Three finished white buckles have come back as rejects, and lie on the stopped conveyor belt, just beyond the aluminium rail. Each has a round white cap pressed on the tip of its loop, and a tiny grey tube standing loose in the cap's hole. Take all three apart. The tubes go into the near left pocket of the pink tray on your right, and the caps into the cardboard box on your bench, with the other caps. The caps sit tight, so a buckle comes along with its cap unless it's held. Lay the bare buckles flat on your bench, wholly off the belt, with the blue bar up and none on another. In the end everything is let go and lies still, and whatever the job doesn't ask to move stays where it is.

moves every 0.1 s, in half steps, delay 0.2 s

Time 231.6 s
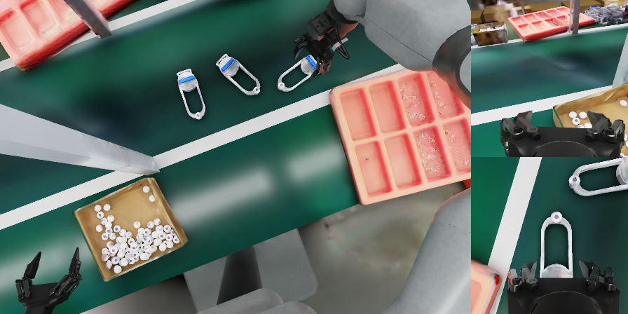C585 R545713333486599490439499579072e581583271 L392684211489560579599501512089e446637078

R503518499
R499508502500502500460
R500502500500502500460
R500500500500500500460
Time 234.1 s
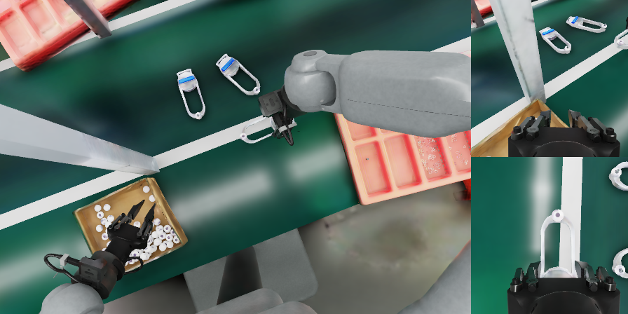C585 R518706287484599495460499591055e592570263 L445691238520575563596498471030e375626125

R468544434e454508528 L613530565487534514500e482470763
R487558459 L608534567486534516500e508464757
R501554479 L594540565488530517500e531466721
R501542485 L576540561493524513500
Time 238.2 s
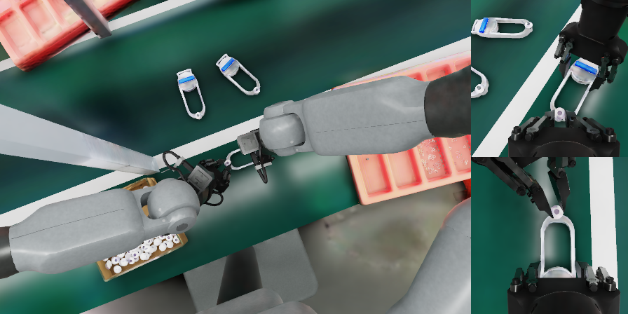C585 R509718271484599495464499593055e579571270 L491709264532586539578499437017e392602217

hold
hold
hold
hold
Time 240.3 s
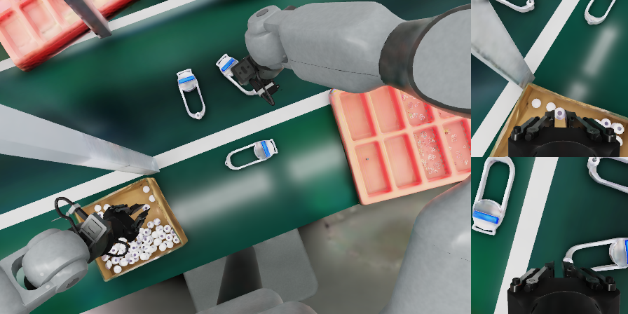C585 R513707315499600500437500578014e560563272 L438702233523593527577500437017e367576174

R497502509 L495550496
R496498501 L498524499500500500514
R496498501 L497508501500500500512
R496498501 L497482501500498500510e505476504
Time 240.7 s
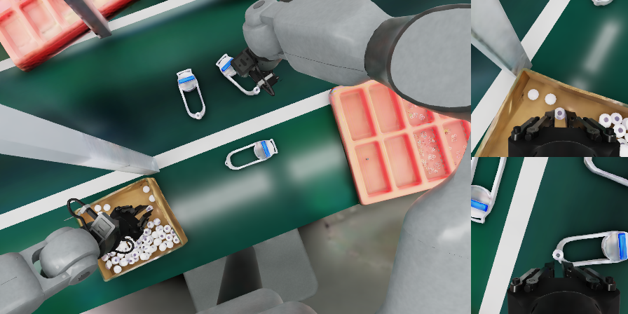C585 R514709319500600500435500576014e557566273 L437714232522594526578499437018e369578182

R496498501 L497464501e506462496
R496498501 L499436502
R496498501 L501420498
R496498501 L501424503
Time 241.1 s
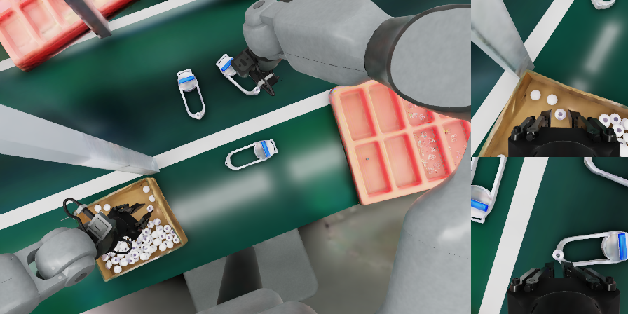C585 R514709319500600500435500576014e557566273 L436709232522594526578499438029e369574181

R496498501 L502438501
R497498501 L502466501e513462494
L502490501e511474510
hold
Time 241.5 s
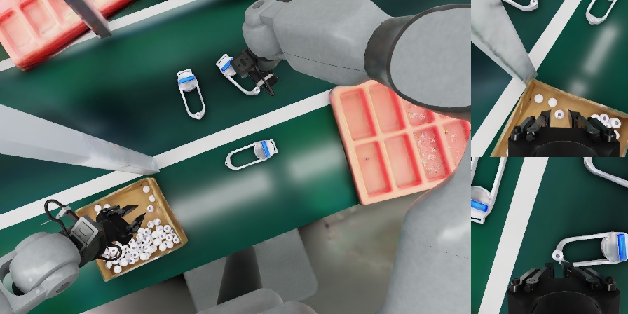C585 R513708319500600500434500576014e557566273 L437696232522594527578499438029e369566173

hold
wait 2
R497508497
R491516495
R494522494
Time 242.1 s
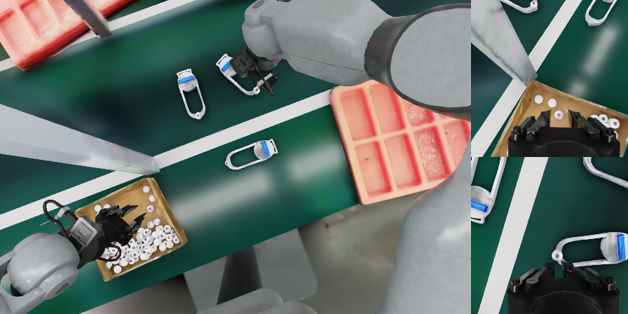C585 R513708319500600500434500575014e557566273 L437695232522594527578499437029e370563174

R499524496
R503518497
R503512497
R502506501500502500495
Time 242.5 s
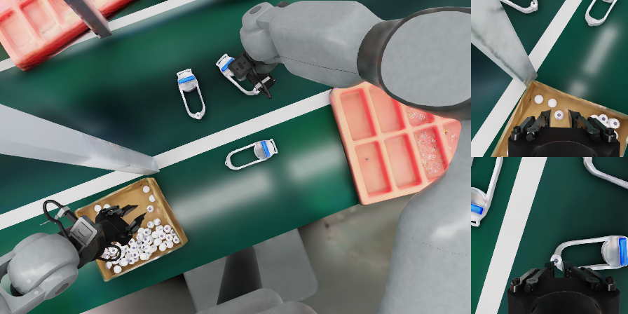C585 R512712318500600501434499575014e556568274 L437695232522594527578499438029e370563174

R502504501500502500495
R501502498500500500495
R501502498500500500495
R501502498500500500495
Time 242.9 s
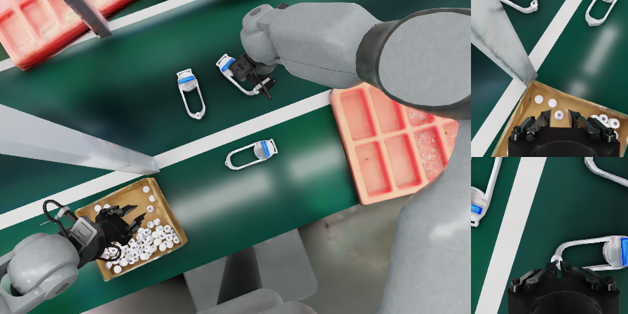C585 R512713319500600501434499576009e555568274 L437695232522594527578499437029e370563174

hold
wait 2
R503484499500500500509
R503466499
R529456485499504497500
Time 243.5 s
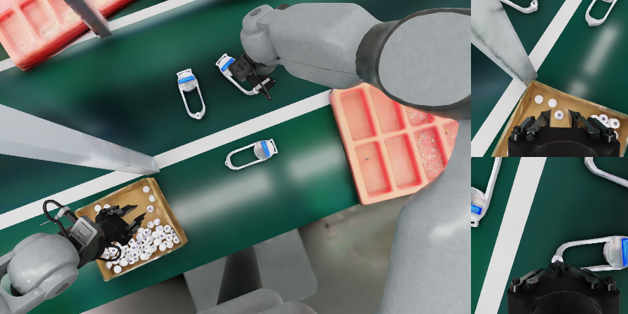C585 R512713318500600501434499575004e556568274 L437695232522594527578499437029e370563174

R554456466496506494500
R580474447492508493500
R591488441491510495500
R602498434490510492500
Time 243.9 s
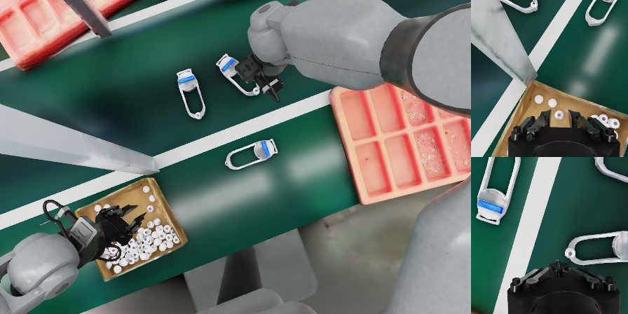C585 R521705312503600498437504577004e563561270 L437695232522594527578499437029e370563174

R599498435490510492500
R597498434491510495500
R597498434491510495500
R598498433489510494500
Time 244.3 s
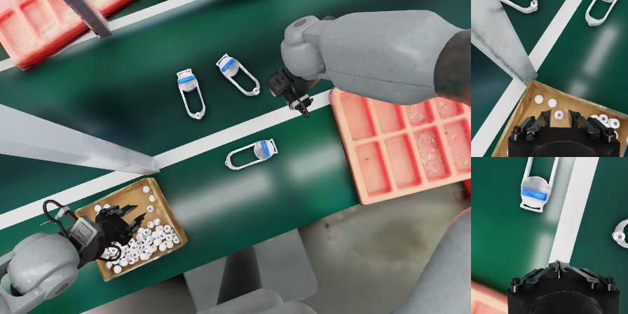C585 R538705300507599491441511580004e572557266 L437695232522594527578499437029e370563174

R597498434490510492500
R597498434489510494500
R596498432489510494500e573498460
R596498432491510495500e580506454
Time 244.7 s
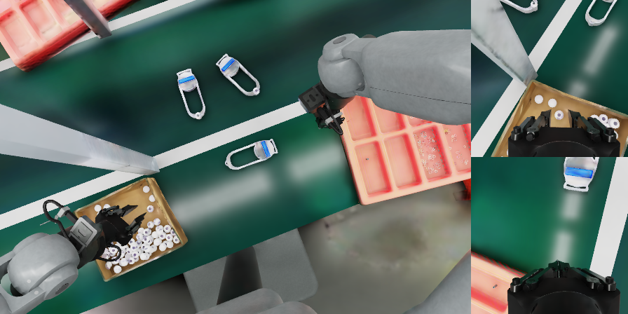C585 R557705287511598484447520583004e584555260 L437695232522594527578499437029e370563174

R590500430491512497500
R591502432489512496500
R593502435489510496500e574514447
R574522445492508497500e571536459
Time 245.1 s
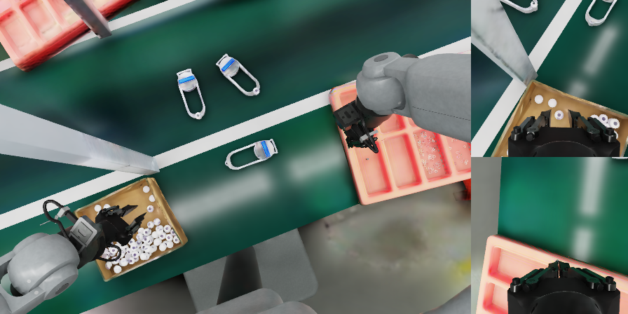C585 R577705273514596476454528584004e597555253 L437695232522594527578499437029e370563174

R547546457496508501500
R529548472496506499500
R520542486e532550494
R508522496e527536490
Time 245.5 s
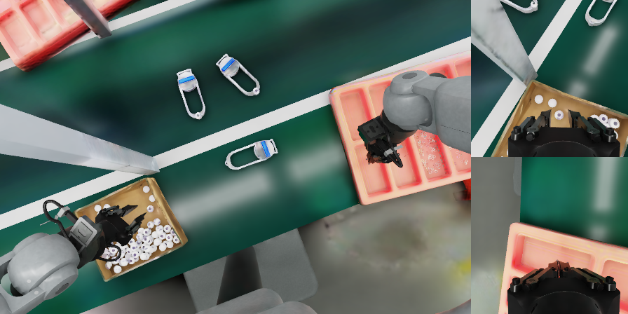C585 R590710263515594471458533585004e607560247 L437695232522594527578499437029e370563174

R495510496
hold
hold
hold
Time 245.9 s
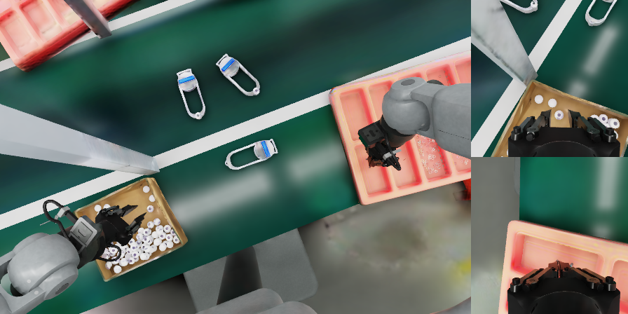C585 R592714262515594470459534585004e611565246 L437695232522594527578499437029e370563174

hold
R500500500500500500514
R502500501500500500511
R499476502500500500507e524502474
R499450502e529488459
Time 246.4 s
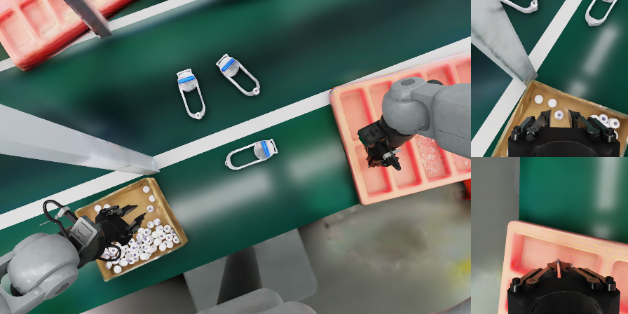C585 R591714262515594470459534585010e611565245 L437695232522594527578499437029e370563174

R458456530504514506500
R430468554506524508500
R413486567507528509500
R413498567508530507500e494534523
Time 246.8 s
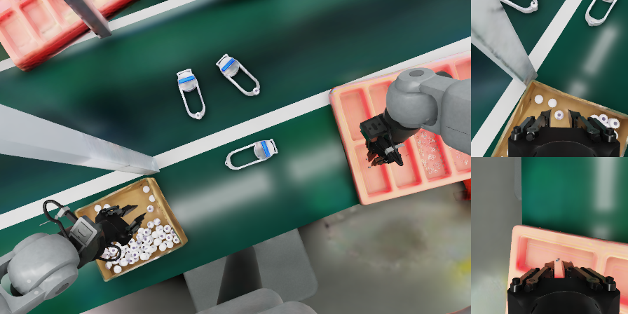C585 R587707265512594470464533588014e614565242 L437695232522594527578499437029e370563174

R412502564508530507540e486530529
R408504563508532507540
R412502564509530505540
R412502564509528505529
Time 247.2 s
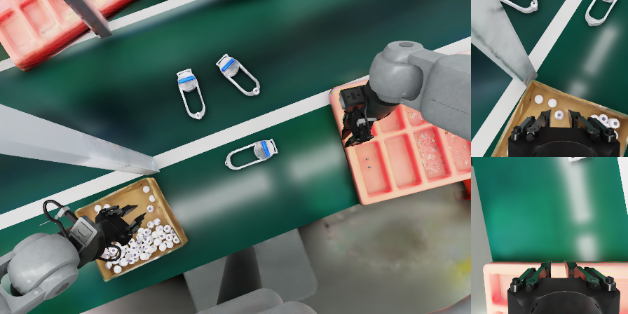C585 R569705279500597474484526595034e612570247 L437695232522594527578499437029e370563174

R412502564509530503518
R412502564509530503508e444492546
R409502566509528503500e435488547
R415500568511528500500
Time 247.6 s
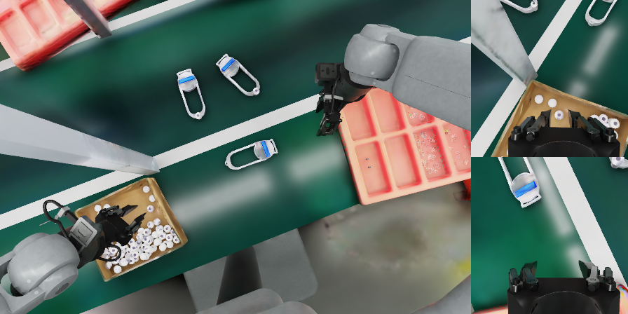C585 R550706292491598482507519598071e605572254 L437695232522594527578499437029e370563174

R409500566510528501500
R408502563510528501500e430496541
R408502563510530501500e420492542
R412502564511528498500
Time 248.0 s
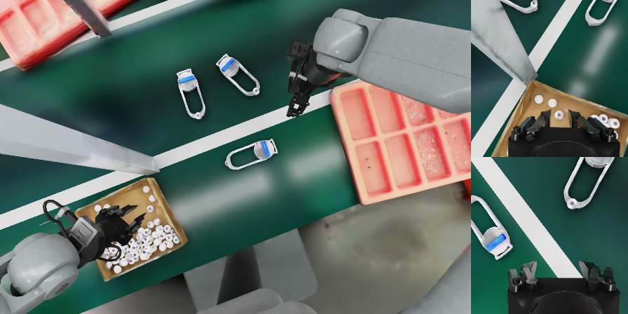C585 R532705306486599492530512595072e594572262 L437695232522594527578499437029e370563174

R409502566511530498500
R404502562509530499500e401494535
R409504561510528497500e394494531
R415506561512526496500
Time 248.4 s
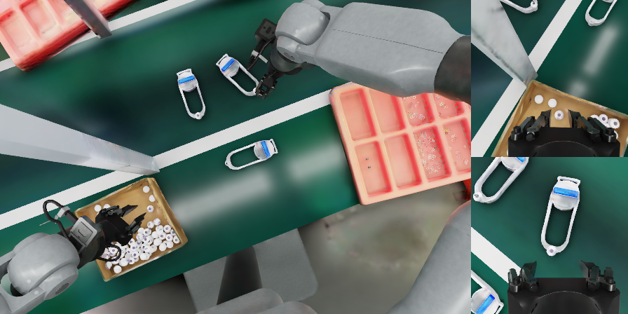C585 R515706319485599503552506585072e579572270 L437695232522594527578499437029e370563174

R434518543508518496500
R450526529504512499500e419508514
R476522513503506499500e443496505
R496508505
